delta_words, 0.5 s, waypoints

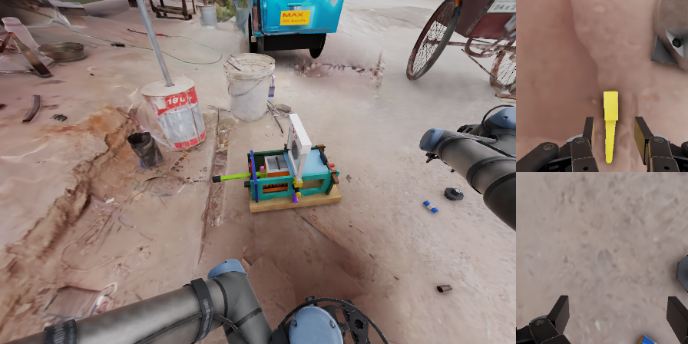R 779 592 543, 18 94 28, 79 3 -62, 85. L 153 661 5, 26 97 4, 15 0 -99, 38. Camera 750, -2 75 66, 100 3 0

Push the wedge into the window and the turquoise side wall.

R right 116 down 71 near 70 tipnear 5 cw 8 tipleft 1 open 1 L right 0
